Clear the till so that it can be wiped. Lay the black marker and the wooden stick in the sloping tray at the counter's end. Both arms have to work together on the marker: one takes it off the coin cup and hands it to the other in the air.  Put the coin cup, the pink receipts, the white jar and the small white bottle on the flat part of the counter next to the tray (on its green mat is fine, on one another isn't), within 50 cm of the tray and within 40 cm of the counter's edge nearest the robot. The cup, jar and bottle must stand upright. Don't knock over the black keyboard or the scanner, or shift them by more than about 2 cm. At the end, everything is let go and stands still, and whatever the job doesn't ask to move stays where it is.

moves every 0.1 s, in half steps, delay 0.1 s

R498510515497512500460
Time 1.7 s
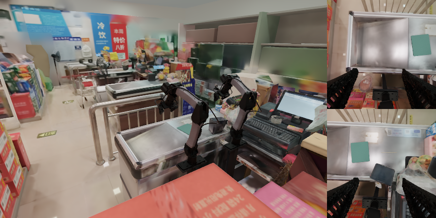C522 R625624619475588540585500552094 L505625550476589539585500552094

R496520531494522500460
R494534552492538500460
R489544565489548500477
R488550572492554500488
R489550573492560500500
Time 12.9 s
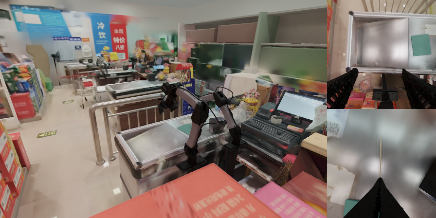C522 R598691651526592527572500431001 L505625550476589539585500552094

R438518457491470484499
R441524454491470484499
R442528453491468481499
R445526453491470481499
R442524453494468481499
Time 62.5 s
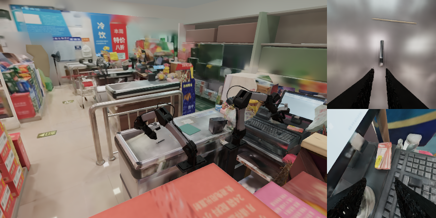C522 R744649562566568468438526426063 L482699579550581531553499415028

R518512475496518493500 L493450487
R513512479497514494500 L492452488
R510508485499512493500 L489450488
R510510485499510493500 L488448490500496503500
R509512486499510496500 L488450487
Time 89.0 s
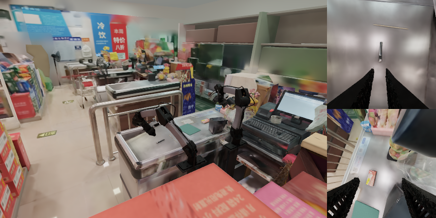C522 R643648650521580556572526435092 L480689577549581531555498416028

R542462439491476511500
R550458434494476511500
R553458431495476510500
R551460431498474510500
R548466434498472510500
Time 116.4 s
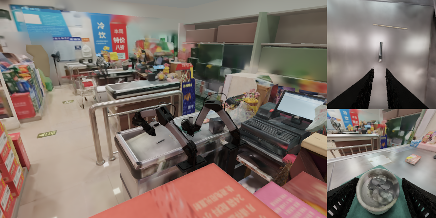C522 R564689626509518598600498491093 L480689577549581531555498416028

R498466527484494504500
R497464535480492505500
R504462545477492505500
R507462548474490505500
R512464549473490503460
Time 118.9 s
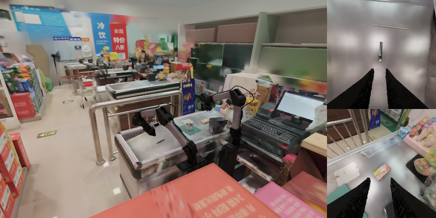C522 R608660651516564575599492485045 L480689577549581531555498416028

R499476499497492511500
R499478499495492510500
R500478500495492510500
R497478500497492511500
R492480500500492511500
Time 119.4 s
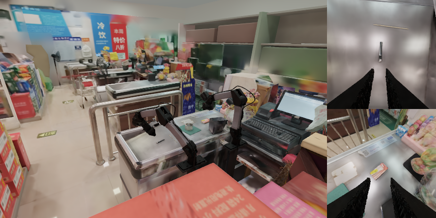C522 R612658651517566573598492485045 L480689577549581531555498416028

R486482499500492511500
R483482499500490511500
R484482501500492511500
R483482502502492511500
R486482502503494509500
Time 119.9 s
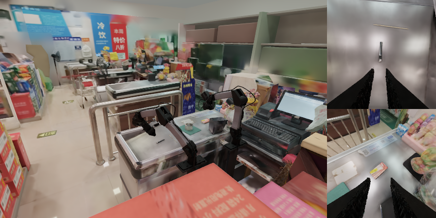C522 R612658650516567572599492486045 L480689577549581531555498416028

R490488501501494507500
R491494503
R497498503
R497500503
hold
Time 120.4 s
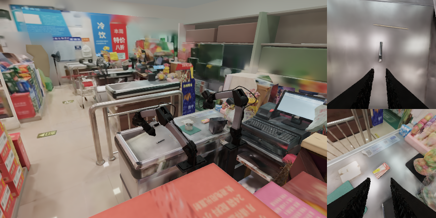C522 R611656650510568573599497489045 L480689577549581531555498416028

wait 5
R528488498499504501500
R555478492493506504500
R578470487488508505500
R564478481486506502500
R558486471482502501500
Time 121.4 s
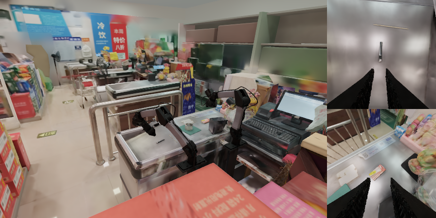C522 R620651652512568573599500483045 L480689577549581531555498416028

R561498463477502499500
R575498455474504502500
R565496458479504501500
R560494455480504502500
R560498450479504503500
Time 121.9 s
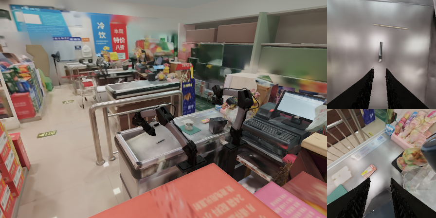C522 R634646648515572568597502477045 L480689577549581531555498416028

R570498446477506505500
R555500454479504503500
R550500451480504505500
R551504447479504503500
R564502440477508505500
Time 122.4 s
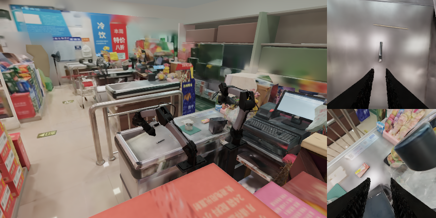C522 R646642643517576563595503470045 L480689577549581531555498416028

R551502449481506504500
R546502446483506505500
R547506442481508506500
R558504436480512508500
R546504446483510505500
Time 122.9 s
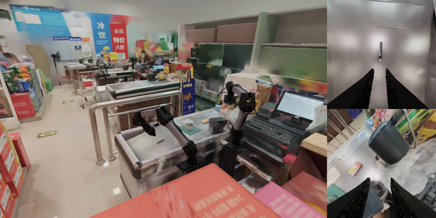C522 R658640636520579558593504463045 L480689577549581531555498416028

R542506445483508505500
R543510441481510506500
R556508434483514508500
R542506445484510507500
R537506443486510508500
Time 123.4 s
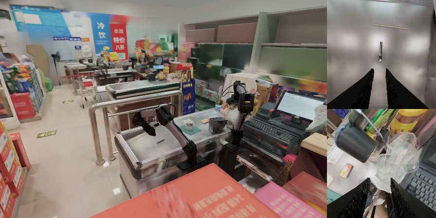C522 R673637626527582550586503449045 L480689577549581531555498416028

R539508442486514508500
R550510434484518509500
R536510445486514508500
R533510445487514507500
R536512442487516509500
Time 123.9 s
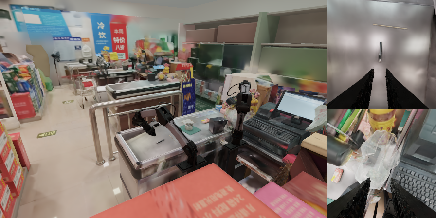C522 R685636617533584543577502437045 L480689577549581531555498416028

R546510432487522509500
R537510443488518508500
R533512445490516510500
R535514440490518510500
R545514434490524510500
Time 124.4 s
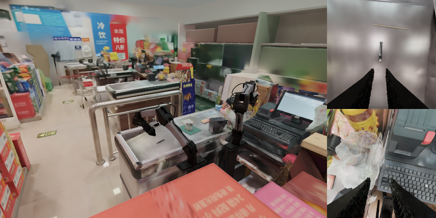C522 R696635608538585536568501426045 L480689577549581531555498416028

R527514450490518510500
R526516451491518511500
R534520446491520511500
R546524435490526512500
R529524454491518514500
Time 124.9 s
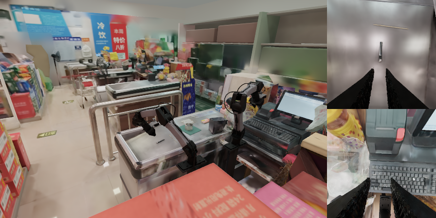C522 R706634597544585528553501415045 L480689577549581531555498416028

R527526459491516514500
R533526450492520512500
R539528442494526514500
R543530438494528514500
R546528441495528513500
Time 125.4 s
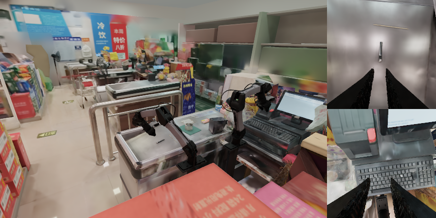C522 R716636583547587516534499406045 L480689577549581531555498416028

R549528438497528511500
R550528437498528510500
R553528437500528508500
R556526440500526506500
R544522459501518504500
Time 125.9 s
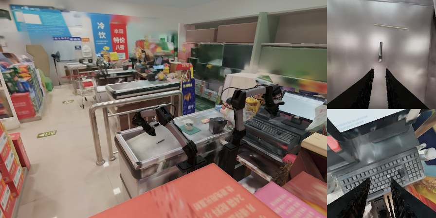C522 R725639569546589504512498401045 L480689577549581531555498416028

R544524459501518504500
R547526451503520503500
R555530435504524504500
R544530451503518506500
R544530456504516504500
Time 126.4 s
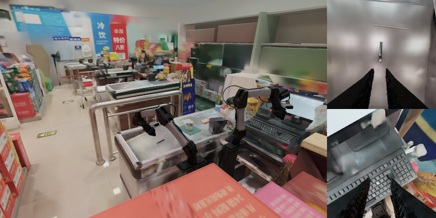C522 R734641556546589496495498400045 L480689577549581531555498416028

R546532452506516503500
R552536441506520503500
R544534451506518503500
R545538455507516504500
R546540452508516503500
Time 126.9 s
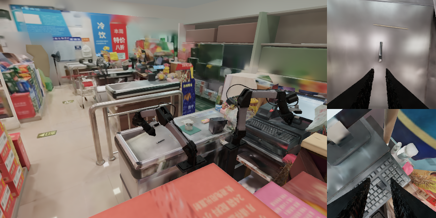C522 R741645544545589490481499402045 L480689577549581531555498416028

R553546442510520502500
R544546451510516502500
R541542465510514502500
R539538472511512500500
R541540473513512502500
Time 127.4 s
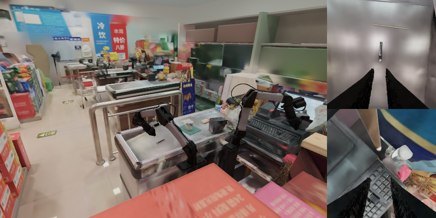C522 R748650533544589487471500404045 L480689577549581531555498416028

R539546472513514502500
R536548474513512502500
R536548477514512501500
R536546480514512501500
R537546482514512501500
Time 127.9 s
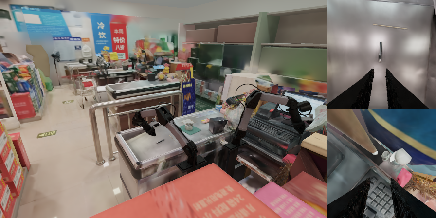C522 R753655526544589487464504407045 L480689577549581531555498416028

R535546484514510501500
R532546487514508501500
R529546490513508502500
R529546493513508502500
R527546494513508502500
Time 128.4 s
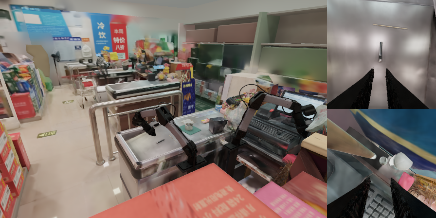C522 R758660522544589488460507409045 L480689577549581531555498416028

R524544494514508503500
R521542494514506503500
R516536499511504503500
R513538502511504503500
R514538503511504503500
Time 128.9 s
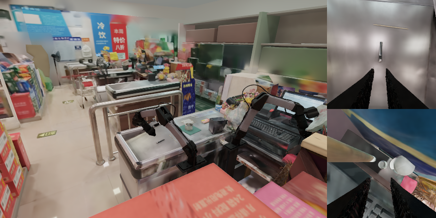C522 R761662520545589489458510410045 L480689577549581531555498416028

R515544502513506505500
R516546499513506505500
R511540500511504506500
R508534503510504505500
R507528504508504503500
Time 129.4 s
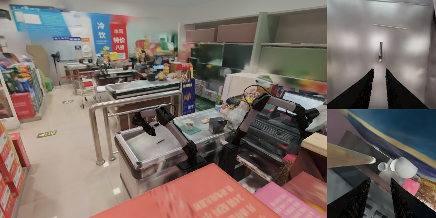C522 R763665519545589490456512411045 L480689577549581531555498416028

R505530506510502505500
R504530507510502505500
R504532507510502505500
R503528506507502504500
R500520503506502503500
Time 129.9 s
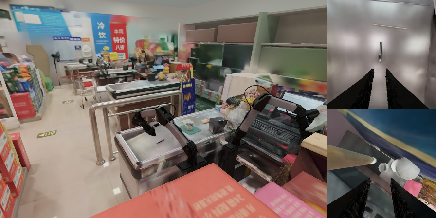C522 R764666520545589491456513411045 L480689577549581531555498416028

R499510501
R497506503
R496506501
R496504501
R496506501
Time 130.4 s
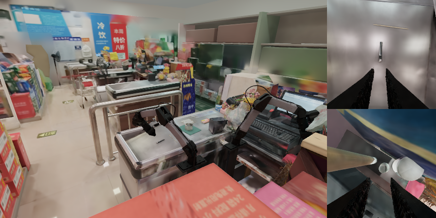C522 R764668520545589493455515412045 L480689577549581531555498416028

R496506501
R496506501
R496506501
R496504501
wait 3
R507512496
R515526489
R522538485
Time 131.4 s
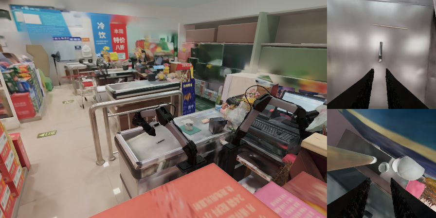C522 R764669520544590493455515412045 L480689577549581531555498416028

R525542482
R526538484
R527532485
R523520490
R517510492
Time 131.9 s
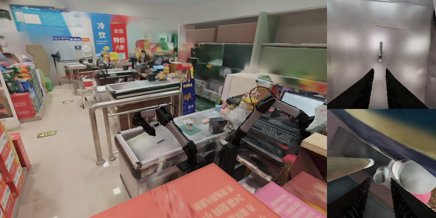C522 R767677518542590493454515413045 L480689577549581531555498416028

R513500493
R509496495
R507498496
R506498497
R506498497
R506498497
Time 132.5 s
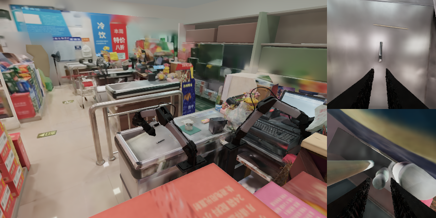C522 R769678517543590493454515413045 L480689577549581531555498416028

R506498497
R504498499
R504494499499498499463
R506494497499500499463
R504494499499500499482
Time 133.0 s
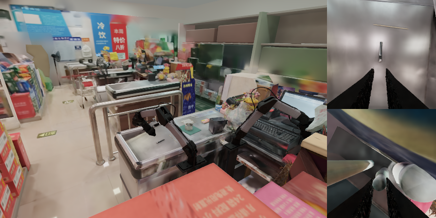C522 R769679517543590493455515412027 L480689577549581531555498416028

R504494499499500499485
R503494500499500499486
R503494500499500499486
R503484500
R503474500
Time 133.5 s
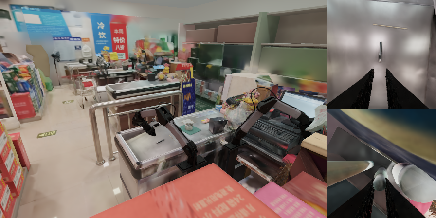C522 R769679516543590493455515412023 L480689577549581531555498416028

R500458500
R494452503
R470432517491504505490
R451412529481506504490
R425406540472510502490
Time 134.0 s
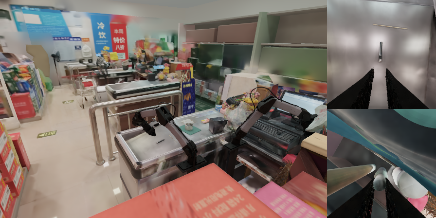C522 R771671516546588491455514412023 L480689577549581531555498416028

R413390548463512493490
R399382542458514487490
R394382527454518486490
R421416506464518487490
R448450491476516492490
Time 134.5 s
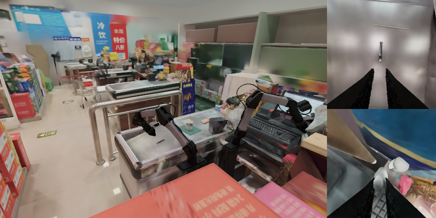C522 R760654526550583475456500410023 L480689577549581531555498416028

R467486482487514498490
R475502485491512503490
R476500489493510501490
R479496489494510500490
R483494494496508498490
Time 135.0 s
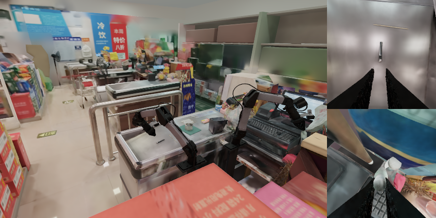C522 R755649525551579466452493412022 L480689577549581531555498416028

R489486497497506497490
R493484501
R497490503
R498498504
R500504503
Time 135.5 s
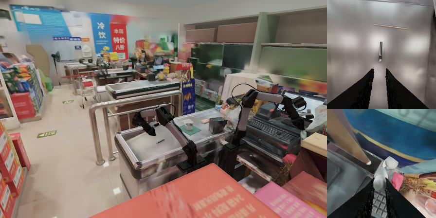C522 R753647524551577463449492414022 L480689577549581531555498416028

R500504503
R500504503
R500504503
R499504501
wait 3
R489466502494494497490
R476430506488492492490
R461396520485484492490
R455372531483476491490
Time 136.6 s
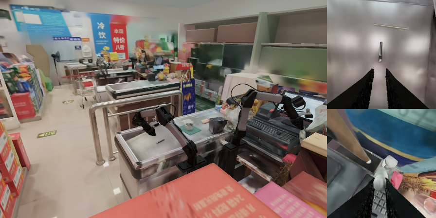C522 R752646525550578463450491414022 L480689577549581531555498416028

R453388546490472495490
R450422558496470504490
R460464551498476510490
R460486559504476516490
R457492568508474514490
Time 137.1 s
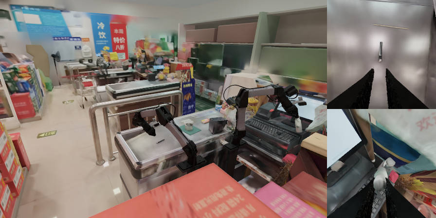C522 R743627533559574466461488408022 L480689577549581531555498416028

R462488560510476510490
R457482565510476507490
R455480569512476508490
R458482569512476508490
R453482573512474508490
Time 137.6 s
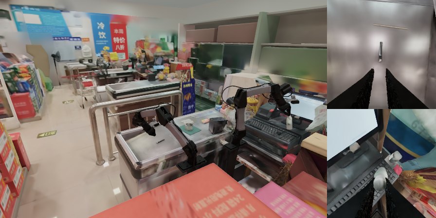C522 R735627546555580477477489403022 L480689577549581531555498416028

R449484575514474509490
R442484581514472509490
R455486563512480508490
R451486562512480508490
R450488563512478508490
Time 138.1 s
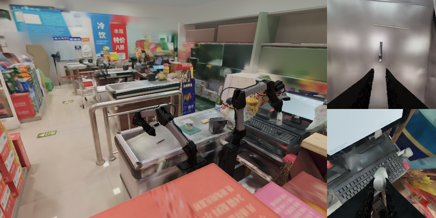C522 R727626559553584489492492401022 L480689577549581531555498416028

R441486574514474509490
R448486562512478508490
R446484559512478508490
R443486562512476508490
R435486568512472508490
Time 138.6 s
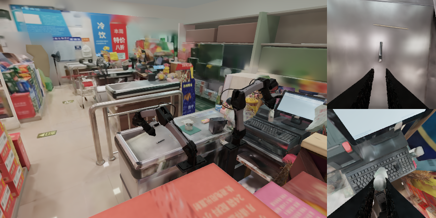C522 R717625571549587501509496401022 L480689577549581531555498416028

R431484570512470508490
R430482568512470508490
R427484568512468508490
R447488546510478507490
R446488545510478507490
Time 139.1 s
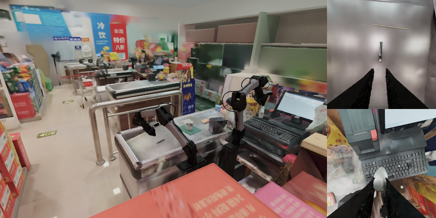C522 R706623584546588514529500404022 L480689577549581531555498416028

R443486547510476507490
R434486556510470507490
R427484557511470506490
R426484555511470506490
R427484554510470507490
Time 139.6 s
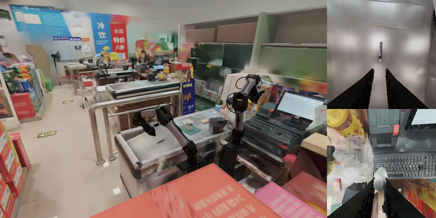C522 R696622594540589524547503412022 L480689577549581531555498416028

R430486554508470506490
R430490557507470507490
R430496560505468509490
R433502563504472507490
R435508568503472509490
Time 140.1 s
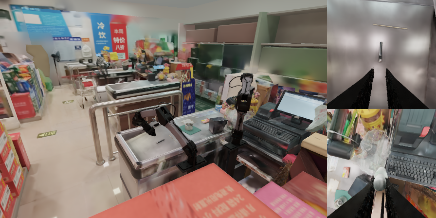C522 R681619605531588537567507426022 L480689577549581531555498416028

R435510574501472507490
R455506563503482506490
R454504568504482504490
R451502573508482503490
R439504581508478503490
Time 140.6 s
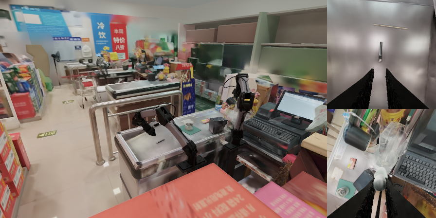C522 R668622614521590539579508439022 L480689577549581531555498416028

R459504568508486503490
R459506568510486502490
R452506569510486502490
R436512578510480502490
R449516572507486502490
